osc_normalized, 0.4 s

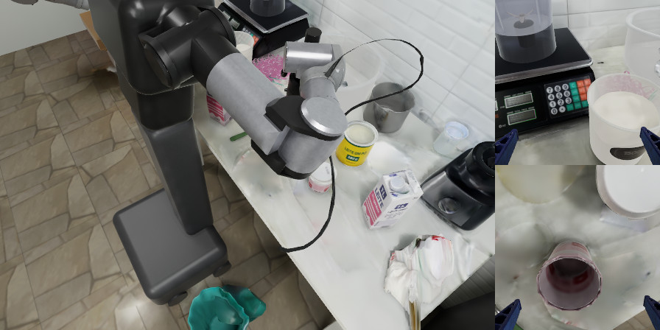R 222 -296 137, 3 -2 -100, -63 -77 0, 103. L 243 315 215, 94 -25 -25, -26 -97 1, 103. Camera -211 -710 858, 31 47 -82, 83 -55 0

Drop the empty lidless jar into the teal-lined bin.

[-0.035, 0.100, -0.001, -0.003, 0.005, -0.024, -1.00, 0.000, 0.000, 0.000, 0.000, 0.000, 0.000, -1.00]
